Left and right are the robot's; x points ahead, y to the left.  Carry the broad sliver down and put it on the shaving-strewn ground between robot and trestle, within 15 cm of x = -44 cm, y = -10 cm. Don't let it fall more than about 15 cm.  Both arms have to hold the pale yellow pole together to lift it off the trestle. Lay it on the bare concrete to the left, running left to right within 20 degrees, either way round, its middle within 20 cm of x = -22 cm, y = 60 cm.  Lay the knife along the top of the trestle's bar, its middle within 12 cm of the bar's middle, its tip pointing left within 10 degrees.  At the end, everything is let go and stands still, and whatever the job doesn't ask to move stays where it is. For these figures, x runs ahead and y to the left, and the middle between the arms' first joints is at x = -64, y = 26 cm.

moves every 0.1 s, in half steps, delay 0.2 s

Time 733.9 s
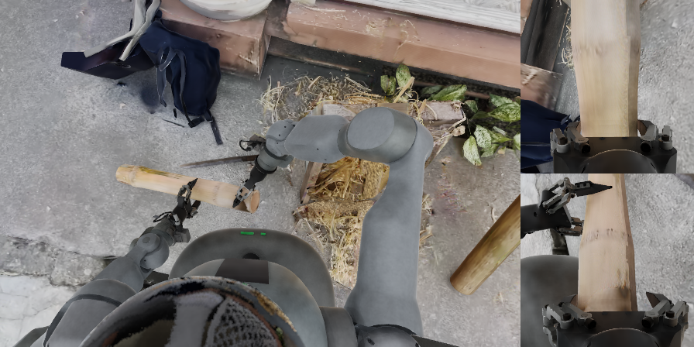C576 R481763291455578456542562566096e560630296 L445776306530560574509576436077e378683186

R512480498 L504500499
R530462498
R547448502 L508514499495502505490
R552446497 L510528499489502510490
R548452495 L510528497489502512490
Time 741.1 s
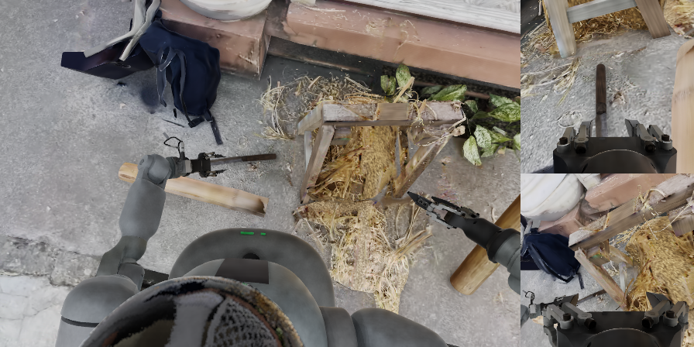C576 R593680281459566562584555497096e589558191 L467796335570566526508529405046e411712231

R525494488496506501500 L504512514497500492500
R519494491496506501500 L501508504
R521494491498506500500 Le486496502
R519496491 Le484496500
R515496494498504500500
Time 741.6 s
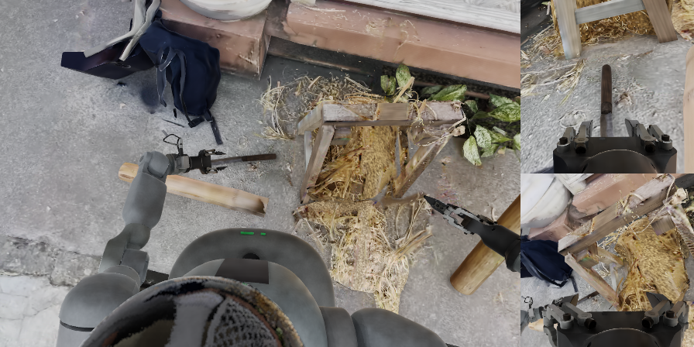C576 R600678277463568563583555489096e587557191 L469799338575561525510526404046e413711239

R513496494
R513496494498502500500 L499498504
R513496494496504501500
R511496494
R509498495
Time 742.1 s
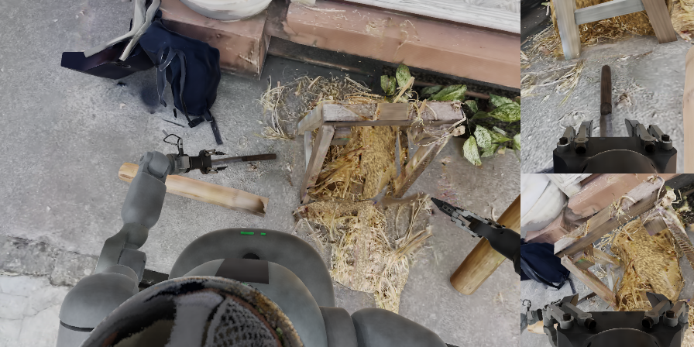C576 R603678276464569563582555487096e586556191 L468799338575562524510526404046e412711239

R506500497
hold
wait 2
L523516507
L549532515500504500500
L552530511
